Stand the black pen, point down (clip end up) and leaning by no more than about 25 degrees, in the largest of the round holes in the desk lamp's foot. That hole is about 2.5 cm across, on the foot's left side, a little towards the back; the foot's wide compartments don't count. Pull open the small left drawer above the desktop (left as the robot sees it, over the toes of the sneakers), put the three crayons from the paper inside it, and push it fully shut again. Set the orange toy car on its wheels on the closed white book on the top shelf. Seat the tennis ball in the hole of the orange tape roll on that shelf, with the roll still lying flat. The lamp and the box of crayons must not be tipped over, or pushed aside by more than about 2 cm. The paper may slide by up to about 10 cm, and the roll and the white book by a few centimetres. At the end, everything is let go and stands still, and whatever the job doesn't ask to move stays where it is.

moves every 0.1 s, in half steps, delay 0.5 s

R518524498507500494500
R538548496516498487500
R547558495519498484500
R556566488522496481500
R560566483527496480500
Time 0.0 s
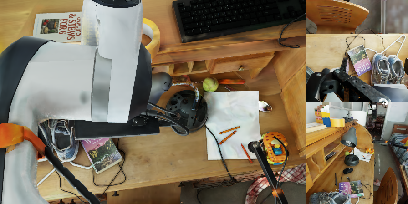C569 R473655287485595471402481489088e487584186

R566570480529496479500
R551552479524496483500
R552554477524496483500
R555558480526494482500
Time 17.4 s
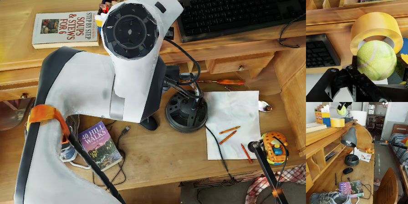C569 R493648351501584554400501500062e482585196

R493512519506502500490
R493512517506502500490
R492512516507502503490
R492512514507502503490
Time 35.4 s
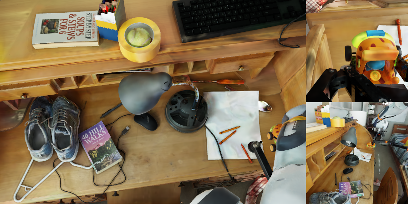C569 R615743303491598517401492493066e535620231

R506504507
R504502506
R503500503
hold
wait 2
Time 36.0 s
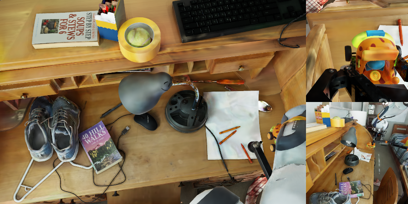C569 R615744303492598517401493493066e535621232

hold
R484464496502500501490
R471428491505500498490
R454384486506500496490
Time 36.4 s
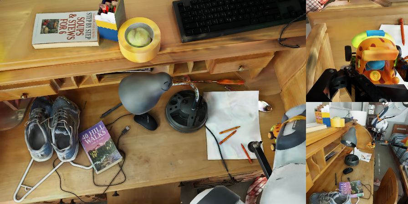C569 R616744304492598517400493493066e535620231

R436350477508500495490
R437376474506500496490
R428372466506500496490
R422372457504500495490
R419362456505500493490
R415348454505502493490
R429386457504502495490
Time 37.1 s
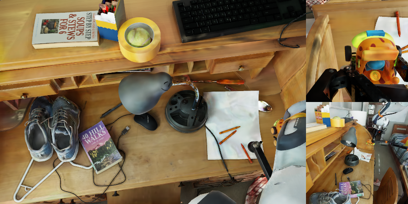C569 R614729305495597522400497492066e530613228

R423390455503500497490
R417392455503500497490
R393398456
R370398460
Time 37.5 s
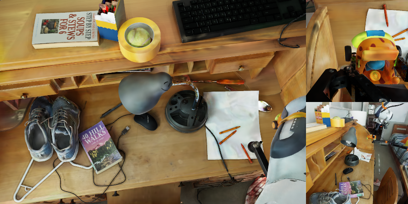C569 R607710304499597525400501492066e520601220

R357418464
R361438465
R367454466496498505490
R397472467496498505490
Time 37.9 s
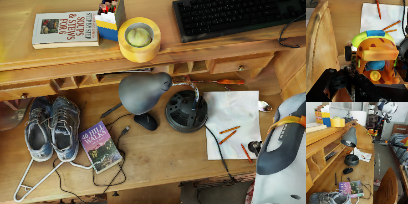C569 R599694302503596528400505493066e510593211

R403474469496500505490
R402472471496500505490
R393468471494500504490
R408472473496498505490
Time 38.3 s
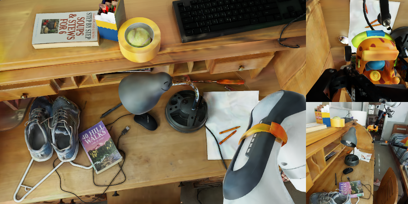C569 R583683302503596528400505493066e500587201

R406470472
R404468471496500505490
R396466470494500504490
R410472472
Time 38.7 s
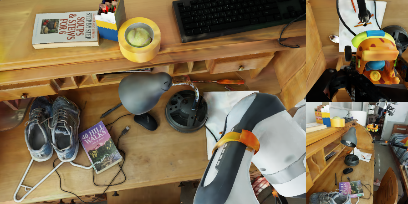C569 R571679301502596527400504493066e493585195

R408472473
R406472470
R399470472
R415474471
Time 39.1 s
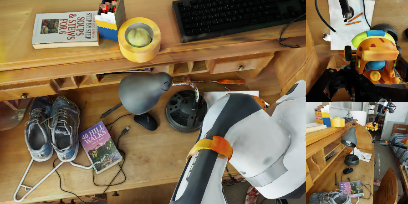C569 R558674301501597526400503493066e488584189

R412472472495498502490
R410472472495498502490
R401470474494500504490
R418478475
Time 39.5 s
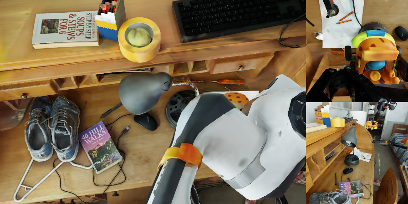C569 R548670301500597525400502493066e483584184

R415480480495500502490
R414482484493498502490
R405480491492498503490
R423484489493498502490
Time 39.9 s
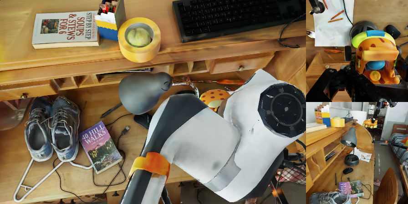C569 R536665301500597525400502493066e479585179

R422482496493498502490
R420482501492498503490
R411480508490498503490
R427484506490498503490
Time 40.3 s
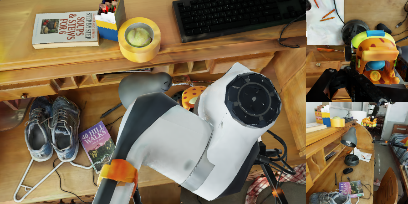C569 R525662302499597523400501492066e477585176

R424482509490498503490
R424484513490498503490
R416484519490498503490
R431488516490498503490
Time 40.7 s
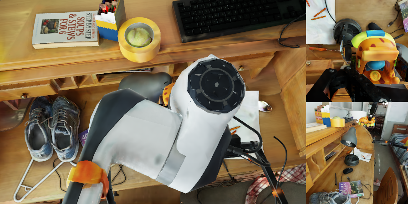C569 R513660304499598521400500492066e475585175

R429488517490498503490
R426488519488498504490
R416486523488498504490
R431488518489498502490
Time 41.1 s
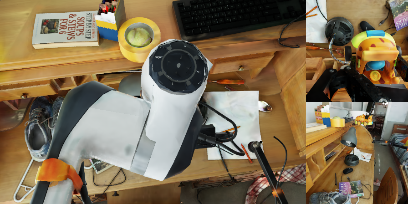C569 R502657307498598520400500491066e475585175

R428488519489498502490
R426486520489498502490
R418484524488498504490
R433488519489498502490
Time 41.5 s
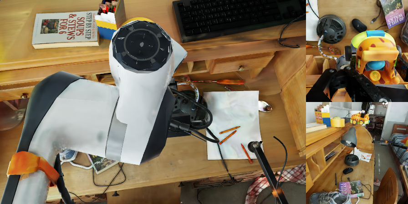C569 R490655311497598517400499491066e475585178

R431488523489498502490
R430488526490498503490
R421486534490498503490
R437490525490498503490
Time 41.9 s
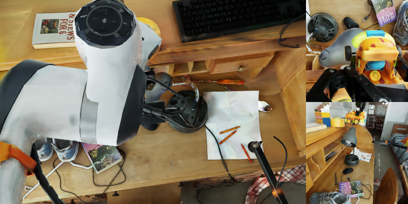C569 R479653314496599515401498490066e476585182

R441490535492500503490
R443492547495500502490
R437492557499500504490
R450496547
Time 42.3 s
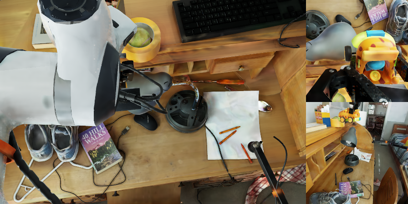C569 R468651319495599513401497490066e477585188

R449498553499502504490
R449496564503502503490
R443496576505502504490
R451496565505502504490
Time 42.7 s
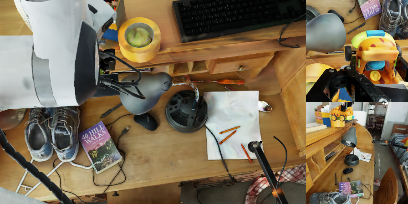C569 R459649325494599514401496490066e478585195

R449500570505502504490
R450502575505502504490
R443502585507502503490
R455502566505500504490
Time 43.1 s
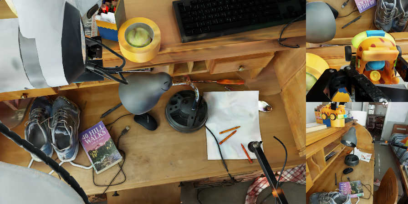C569 R452649333493599515401495491066e480586203

R461514568
R470520568501500503490
R473522569
R476522562
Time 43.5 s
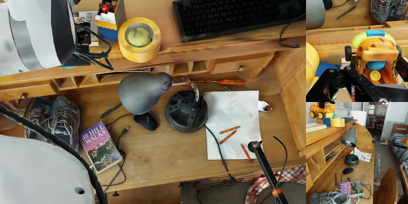C569 R446648343493598519400494493066e481589211

R480526550
R486526537
R489524528
R492520521
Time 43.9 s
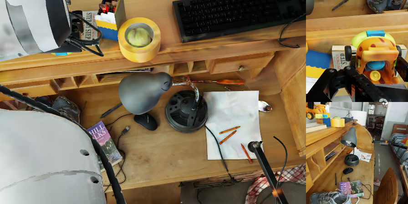C569 R441650351492598521400493494066e482592220

R493516517
R494516515
R494516515
R494518515
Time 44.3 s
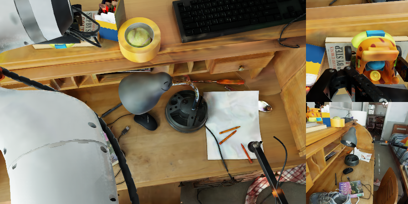C569 R440654357491598520401492494066e483596227

R496514511
R496508509
R498504506
R499502504
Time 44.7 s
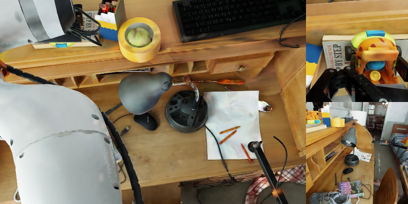C569 R439657359491598520401492494066e483597230

hold
hold
hold
hold
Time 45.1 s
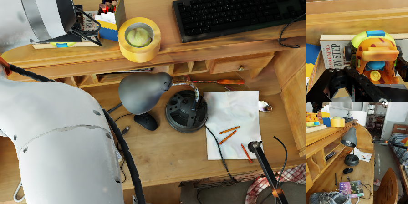C569 R439658360490597520401492494066e483598231

hold
hold
hold
hold
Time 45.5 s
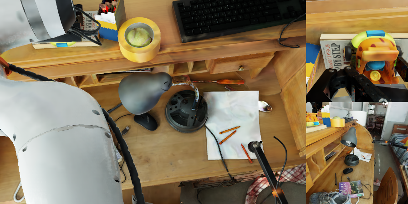C569 R439658361491598520401492493066e482598231

hold
hold
R500500500502500501523
R500500500502500501523
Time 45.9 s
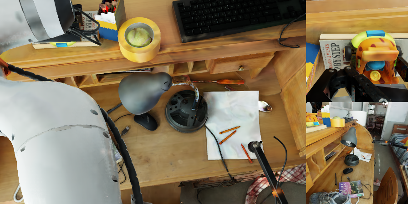C569 R439658361491598520401492493066e482598231

R500500500502500501523
R501502496500500500516
R502502494500500500507
R502502494
R502502494
R502502494
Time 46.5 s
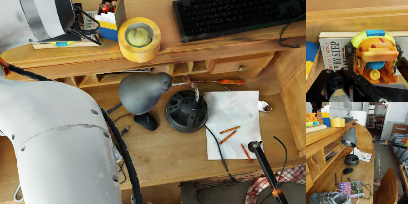C569 R438658361491597521401492493082e482598231

R502502494
R502502494
R502500494
R502498494
R507462481
R510426469
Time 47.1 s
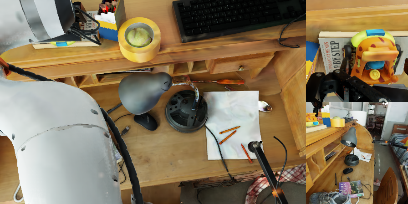C569 R438658361491597521401492493088e482598231

R512406440499500497500
R511398412498500495500
R501430393497502486480
R492470383500504478480
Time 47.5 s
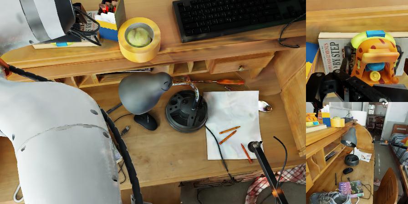C569 R438658361491597522401492493088e482598229

R488500399498504478484
R483528405501508470476
R479542415506510464483
R478544425507510464485
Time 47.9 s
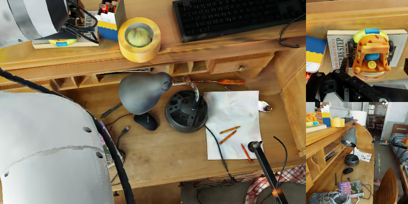C569 R440644354493597525400495494085e481594222

R470552433510508469487
R467556442511506472492
R471554452511504476493
R467564464512502485500
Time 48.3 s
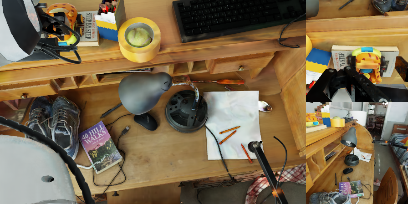C569 R438645340506597525400508496056e478589211

R463570475512500492500
R460578480512498496500
R468558488510498497500
R465558491510498497500
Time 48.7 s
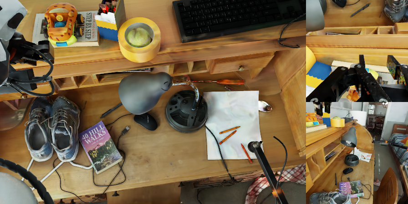C569 R433654331521594528403523499042e476587204

R462560492511496500500
R453570493511496500500
R457560494508496501500
R453566495508496501500
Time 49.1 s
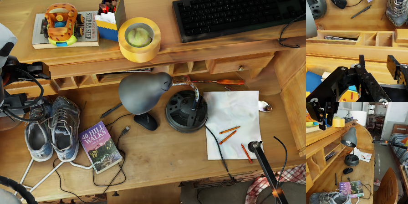C569 R429665327524592532403526499042e475587202

R449570498509496504500
R443580497509496504500
R449568499507496503500
R444572500507496505500
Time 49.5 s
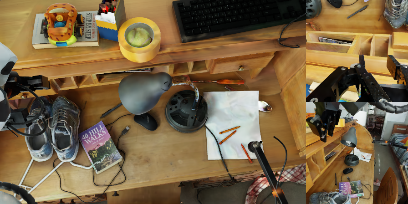C569 R425675324524590536404527498042e474587202

R441574503509496505500
R437582503510496506500
R445566504507496505500
R437566514508496512500
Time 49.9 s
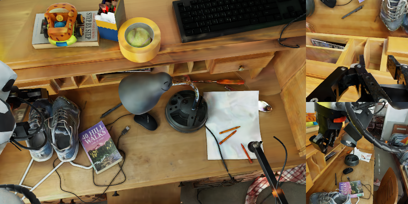C569 R421686322523589540404527497042e474587205

R430564525510494519500
R426566531513494522500
R420570540513494527500
R415568547514496531500
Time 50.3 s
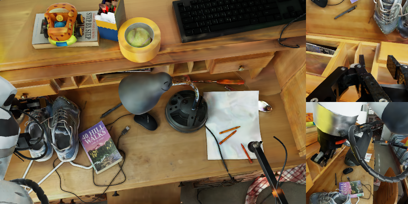C569 R416696321522587544404526495042e473589210

R414562550511496532500
R429544545510498525500
R433536547508498523500
R437528546509498521500
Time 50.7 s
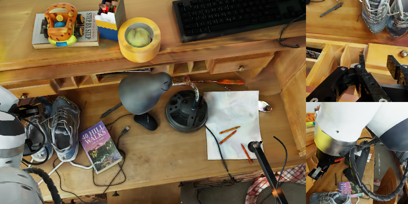C569 R409705322512586550402518493042e473592216

R440526545510498519500
R445524541508498518500
R449522538507498516500
R454518536506500513500
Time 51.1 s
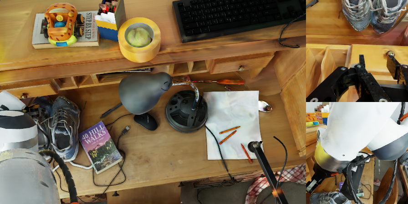C569 R401713326500584554401506491042e472596224

R456516537506500511500
R457514535506500511500
R457514533506500511500
R460514532505500510500
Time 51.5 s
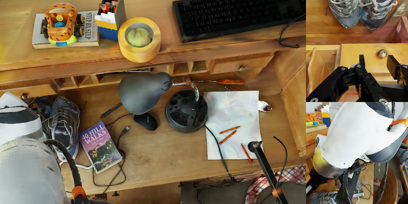C569 R397716328493582556401499489042e471598229

R465510529503500508500
R469508529504500506500
R473504526504500506500
R475502525
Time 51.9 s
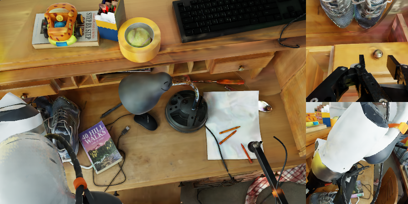C569 R394718330489581558401495489042e471600231

R475502525
R475502525
R477504521
R483504515
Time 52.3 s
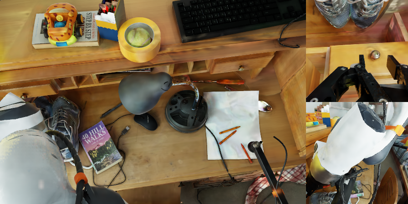C569 R393719330488581558401493488042e470602233

R492504510
R500502504
R504498501
R505496498
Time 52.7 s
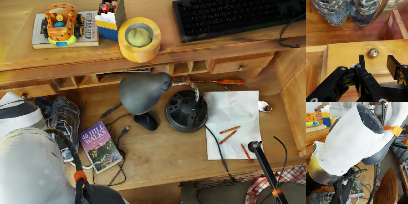C569 R391719332486580559401492488042e470603234

R503496497
R503496497
R503496497
R503496497
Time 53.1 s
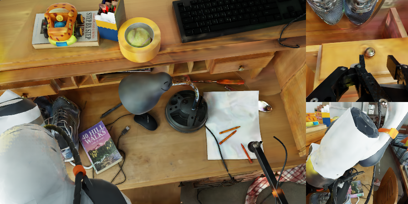C569 R389720334486580559401491488042e469604236

R503496497
R503496497
R503496497
R503496497
R504496495
R504496495
R504498495
R504500495
R503500497
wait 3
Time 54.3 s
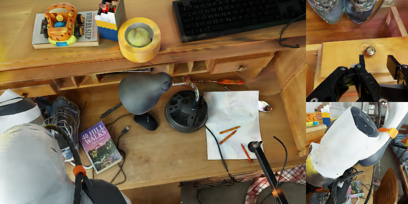C569 R389719334486579559401491488042e469604235

hold
R498514510
R495526519
R494536528
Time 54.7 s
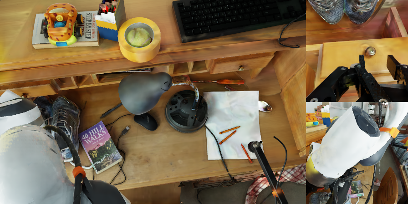C569 R390719333486579559401491488042e469604236

R489546534
R485550539
R480550541
R478548541
R478544541
R479544539
R481544538
R481536531
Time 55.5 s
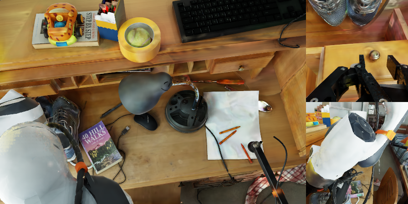C569 R391724336487580559401492489042e468606238

R484528526
R486522520
R486516518
R487514516503500499460
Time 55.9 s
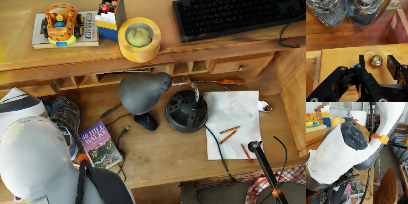C569 R390728339486580558401491489042e468610241

R488514515501500498460
R492512510500500500461
R495508507500500500471
R500500500
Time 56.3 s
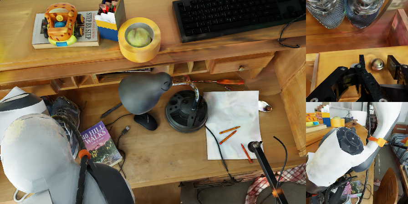C569 R389730340486580559401491489042e467612243

hold
hold
R500500500500500500514
R502500490500500500477
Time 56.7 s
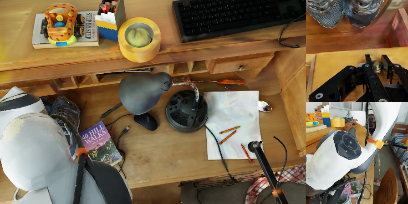C569 R388731341487580559401492489023e466613244

R503500480500500500477
R506500457500500500472
R511498433498500499477
R515498405498500499477
R518498381496500499477
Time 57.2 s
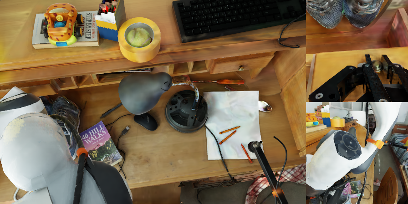C569 R388731341487580559401492489028e466613244

R515498394
R516496392
R516496399
R513496411
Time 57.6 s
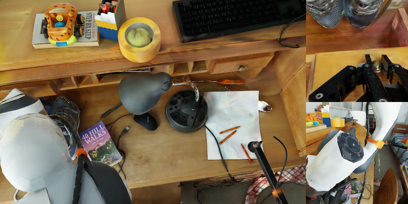C569 R388731339487579560401492489023e466612243

R512496414
R511496421
R510496431
R510496435
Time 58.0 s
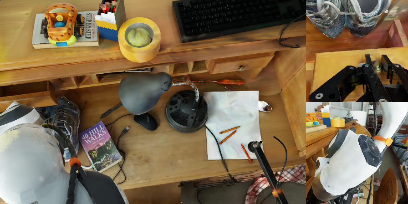C569 R390731328487579560401492489023e466607238

R509496439
R508496441
R508496441
R507496443
